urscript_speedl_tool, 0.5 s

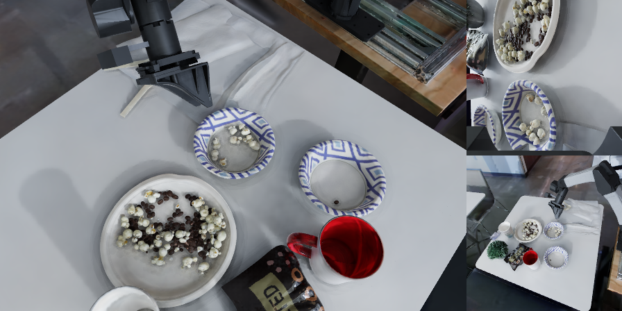R -55 506 382, 24 72 -65, -55 65 52, 41. Camera 578, 0 88 47, 100 0 0

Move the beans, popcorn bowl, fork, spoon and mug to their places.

speedl(in_tool([-0.012, 0.010, 0.057, 0.00, 0.00, 0.00]), a=5)
rq_move(113)
